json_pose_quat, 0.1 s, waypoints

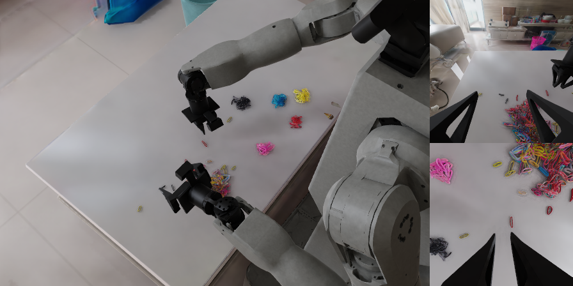R 533 6 56, -29 3 -96, 30 95 -6, 26. L 446 237 158, 93 -2 -36, -2 -100 2, 89. Camera 21 564 1209, 34 -40 -85, -76 -65 0
{"right": {"position": [0.533, 0.006, 0.056], "rotation": [0.145, -0.156, -0.977, 0.010], "gripper": 0.026}, "left": {"position": [0.446, 0.237, 0.158], "rotation": [0.013, 0.824, -0.002, 0.567], "gripper": 0.089}}

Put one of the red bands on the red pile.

{"right": {"position": [0.538, 0.020, 0.051], "rotation": [0.147, -0.175, -0.973, 0.008], "gripper": 0.027}, "left": {"position": [0.448, 0.236, 0.158]}}
